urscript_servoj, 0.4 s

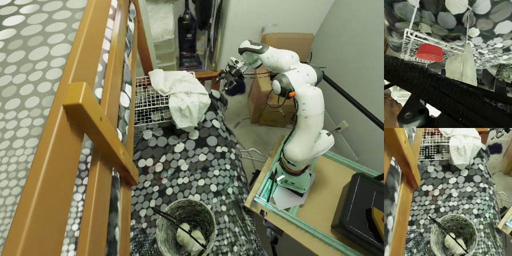R joints -30 32 -9 -92 61 95 -143, 623 -209 304, 33 77 -55, -94 26 -20, 71. Camera 199 706 1279, 32 -45 -83, -81 -58 0
servoj([-0.5172, 0.5580, -0.1637, -1.6077, 1.0567, 1.6597, -2.5045])
rq_move(48)

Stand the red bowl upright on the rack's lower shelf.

servoj([-0.5180, 0.5611, -0.1599, -1.6087, 1.0846, 1.6646, -2.4988])
rq_move(0)
